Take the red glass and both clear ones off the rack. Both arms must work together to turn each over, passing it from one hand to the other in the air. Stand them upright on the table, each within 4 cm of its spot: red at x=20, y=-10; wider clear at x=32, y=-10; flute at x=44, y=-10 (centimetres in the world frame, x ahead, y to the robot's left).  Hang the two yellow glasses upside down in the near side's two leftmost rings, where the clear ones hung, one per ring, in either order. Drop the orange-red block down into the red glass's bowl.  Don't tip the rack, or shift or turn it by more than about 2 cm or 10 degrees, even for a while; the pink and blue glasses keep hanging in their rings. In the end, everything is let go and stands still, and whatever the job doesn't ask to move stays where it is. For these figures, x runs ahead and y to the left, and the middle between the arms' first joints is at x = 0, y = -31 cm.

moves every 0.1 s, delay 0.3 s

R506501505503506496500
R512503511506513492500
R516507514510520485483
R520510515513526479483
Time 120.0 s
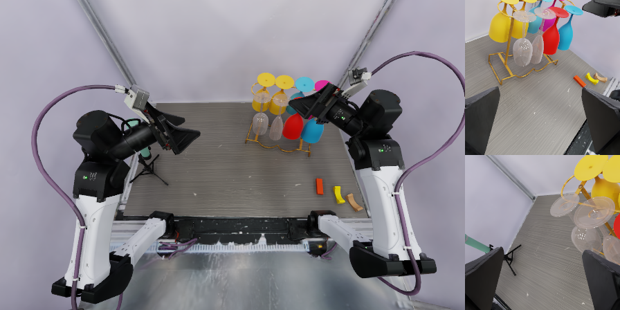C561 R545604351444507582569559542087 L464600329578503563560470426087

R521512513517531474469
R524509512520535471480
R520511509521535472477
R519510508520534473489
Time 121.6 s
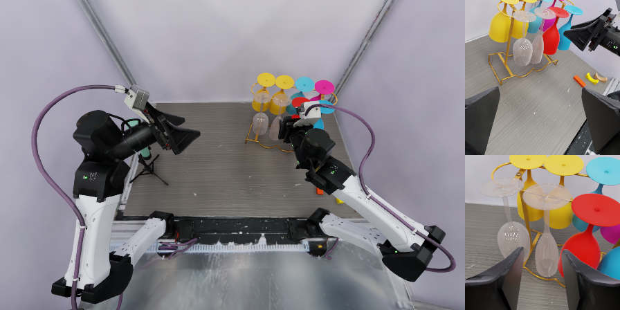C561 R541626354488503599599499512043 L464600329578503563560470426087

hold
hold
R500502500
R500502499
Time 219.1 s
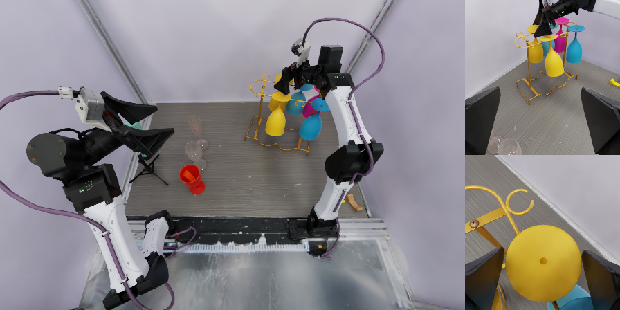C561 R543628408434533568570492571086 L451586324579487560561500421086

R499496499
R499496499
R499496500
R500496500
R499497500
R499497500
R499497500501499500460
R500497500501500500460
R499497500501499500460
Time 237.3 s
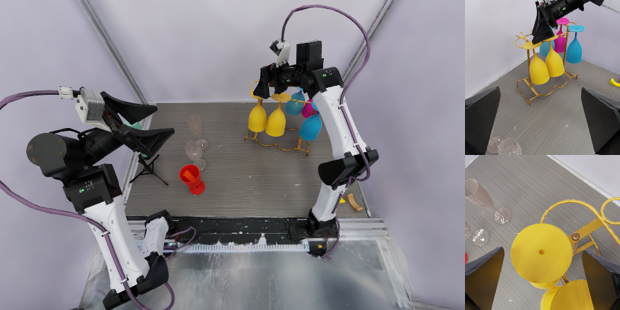C561 R521621390433543561571515568086 L451586324579487560561499421086

R535455450530540506500
R530469450526537506500
R520491463515526503500
R510511472505516499500
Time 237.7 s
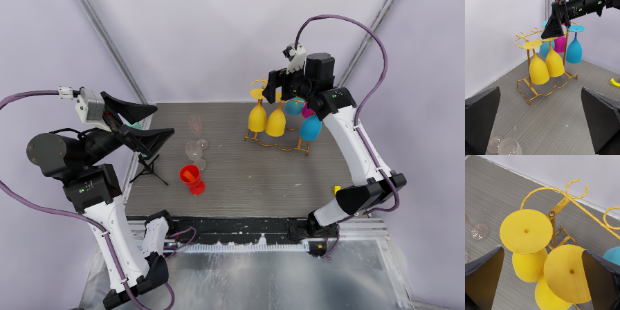C561 R531615380453531583588505548086 L451586324579487560561499421086

R507514487500510498500
R507514494498507498500
R509507497499506499500
R508503497500505499500
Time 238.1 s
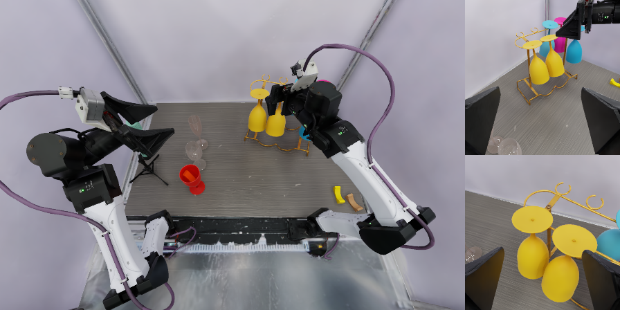C561 R532612366468515594595500532086 L451586324579487560561499421086

R507503497500504499500
R506503496500504499500
R505503496500503499500
R504501497
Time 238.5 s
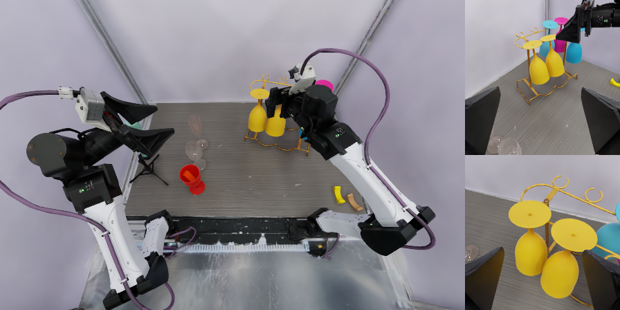C561 R533613366471516594596500529086 L451586324579487560561499421086

R502499498
hold
hold
R498502500
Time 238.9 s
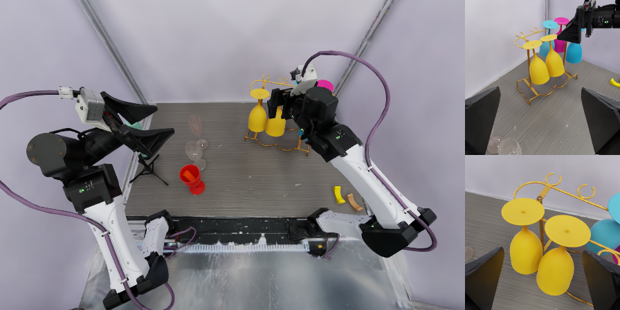C561 R535613366474516595597500526086 L451586324579487560561499421086

R498502500
hold
hold
hold
hold
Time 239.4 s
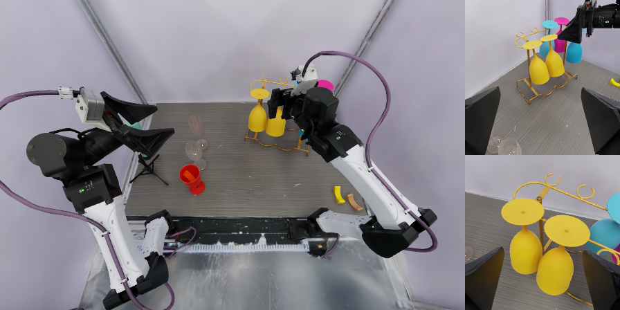C561 R535613365474515595597500526086 L451586324579487560561499421086

hold
hold
hold
hold
